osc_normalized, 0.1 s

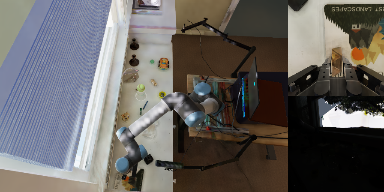R 527 611 50, 0 0 -100, 7 100 0, 19. Camera 397 728 1404, 3 -46 -89, -100 -8 0

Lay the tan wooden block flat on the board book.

[0.000, 0.000, 0.000, 0.000, 0.000, 0.000, 1.00]
